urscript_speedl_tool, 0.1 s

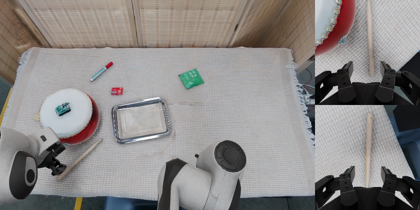R 153 768 76, 0 100 2, -44 2 -90, 50. L -377 763 102, 4 100 0, 68 -3 -73, 52. Camera 871, -1 92 39, 100 1 0

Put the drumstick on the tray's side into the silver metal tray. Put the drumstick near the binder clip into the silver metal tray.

speedl(in_tool([0.031, 0.001, 0.000, -0.07, 0.00, 0.08]), a=5) # right
rq_move(104) # right
speedl(in_tool([0.004, 0.037, 0.014, 0.04, -0.07, -0.06]), a=5) # left
rq_move(100) # left
